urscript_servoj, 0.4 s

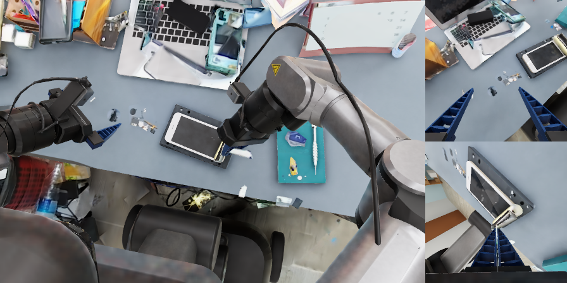R joints -54 -44 74 -70 68 -68 87, 239 -87 58, -47 48 -74, 27 -73 -63, 2. L joints 0 71 -39 -127 -149 -34 -111, 286 213 98, 46 -36 -81, -61 -79 0, 100. Camera 183 -169 863, 9 15 -98, 17 -98 -13
servoj([-0.9423, -0.7610, 1.2949, -1.2144, 1.1883, -1.1877, 1.5108]) # right
rq_move(250) # right
servoj([-0.0051, 1.2451, -0.6805, -2.2140, -2.6058, -0.5932, -1.9424]) # left
rq_move(2) # left

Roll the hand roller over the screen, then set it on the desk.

servoj([-0.9457, -0.7405, 1.2948, -1.1964, 1.1933, -1.1820, 1.5092]) # right
rq_move(255) # right
rq_move(0) # left
